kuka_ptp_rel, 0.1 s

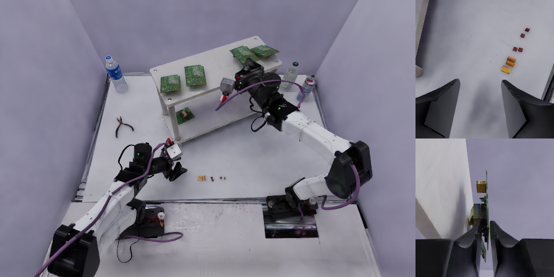R joints 27 78 61 15 7 -89, 425 -146 372, 94 34 -1, 1 1 100, 9. L joints -25 44 15 -4 39 22, 176 121 103, 35 -84 -42, -92 -39 1, 53. Camera -204 70 941, 50 -7 -86, -10 -99 1

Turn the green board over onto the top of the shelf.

R: PTP_REL {A1 0.26, A2 0.41, A3 -1.01, A4 1.74, A5 0.31, A6 0.05}
R: GRIP(0.0)
L: GRIP(53.3)
